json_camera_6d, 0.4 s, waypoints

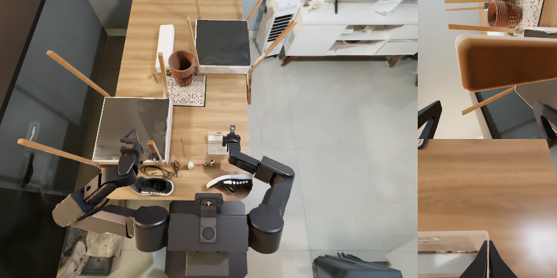R 127 -24 1320, -3 -45 89, 100 2 4, 1. L -299 1 891, 0 -78 63, -1 63 78, 99. Camera 1293, 1 -33 -94
{"right": {"position": [0.127, -0.024, 1.320], "rotation": [0.040, -0.893, -0.449, 0.999, 0.022, 0.043], "gripper": 0.001}, "left": {"position": [-0.299, 0.001, 0.891], "rotation": [1.000, 0.011, 0.008, -0.013, 0.631, 0.776], "gripper": 0.099}}

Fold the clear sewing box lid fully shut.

{"right": {"position": [0.135, -0.023, 1.314], "rotation": [0.040, -0.857, -0.513, 0.999, 0.022, 0.042], "gripper": 0.021}, "left": {"position": [-0.299, 0.001, 0.891], "rotation": [1.000, 0.011, 0.008, -0.013, 0.631, 0.776], "gripper": 0.099}}
